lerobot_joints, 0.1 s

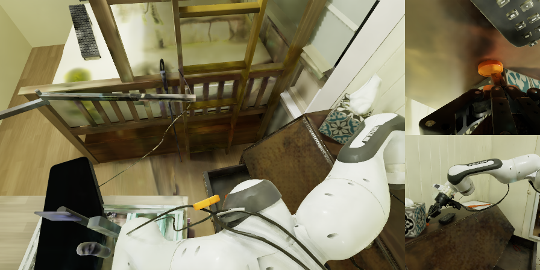R joints 4 45 28 -69 19 128 -70, 722 415 286, 6 63 -78, -99 12 3, 0. Camera 154 9 950, 0 56 -83, 100 0 0
{"j1.pos": 3.9, "j2.pos": 44.5, "j3.pos": 27.8, "j4.pos": -68.7, "j5.pos": 19.2, "j6.pos": 128.4, "j7.pos": -70.2, "grip.pos": 0}

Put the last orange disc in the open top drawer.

{"j1.pos": 3.8, "j2.pos": 46.1, "j3.pos": 28.3, "j4.pos": -68.6, "j5.pos": 19.4, "j6.pos": 130.7, "j7.pos": -72.5, "grip.pos": 0}
